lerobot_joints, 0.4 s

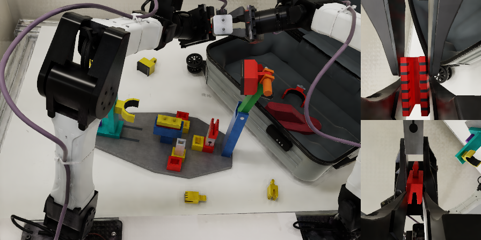R joints 16 113 98 -28 -50 96, 427 -18 259, 23 87 -43, -72 -14 -68, 20. L joints -26 107 81 2 32 58, 462 5 217, 46 -82 -33, -73 -13 -67, 21. Camera -252 190 710, 63 -15 -76, -8 -99 13
{"right_j1.pos": 16.3, "right_j2.pos": 112.9, "right_j3.pos": 98.0, "right_j4.pos": -27.8, "right_j5.pos": -50.3, "right_j6.pos": 96.4, "right_grip.pos": 23, "left_j1.pos": -26.3, "left_j2.pos": 106.5, "left_j3.pos": 81.0, "left_j4.pos": 1.8, "left_j5.pos": 32.2, "left_j6.pos": 58.5, "left_grip.pos": 24}

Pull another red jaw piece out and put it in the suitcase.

{"right_j1.pos": 16.8, "right_j2.pos": 111.8, "right_j3.pos": 97.3, "right_j4.pos": -26.5, "right_j5.pos": -49.7, "right_j6.pos": 96.6, "right_grip.pos": 0, "left_j1.pos": -26.2, "left_j2.pos": 106.2, "left_j3.pos": 81.2, "left_j4.pos": 2.1, "left_j5.pos": 32.7, "left_j6.pos": 58.6, "left_grip.pos": 0}
